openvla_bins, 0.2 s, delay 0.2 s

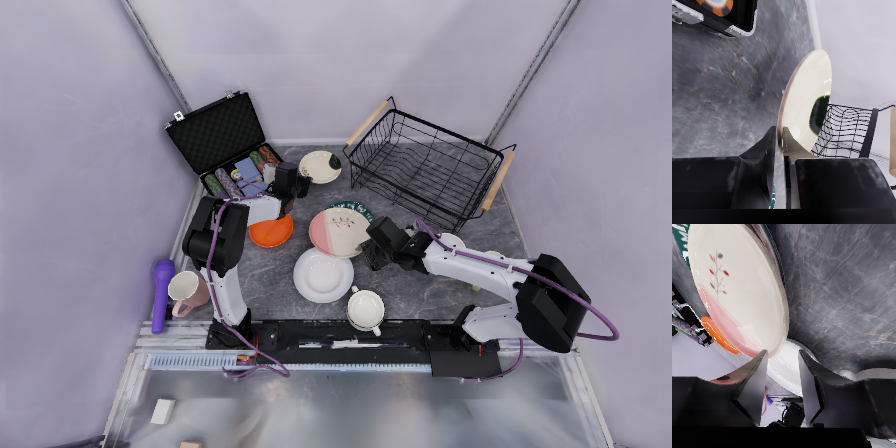R 81 87 831, -23 2 97, 43 90 8, 34. L -96 -155 977, 11 -47 88, 33 -81 -48, 6. Camera 851, -3 -49 -87

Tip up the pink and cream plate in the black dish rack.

128 128 128 128 128 128 106 128 128 128 128 128 128 0
